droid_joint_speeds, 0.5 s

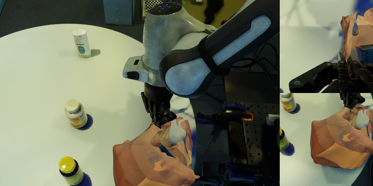R joints -3 2 0 -144 25 141 -59, 454 26 84, -1 30 -95, -59 77 25, 6. Camera 473 395 815, 4 -54 -84, -100 -7 0

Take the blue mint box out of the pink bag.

[0.14, 0.18, 0.06, 0.36, -0.72, -0.29, 0.83, 1.00]
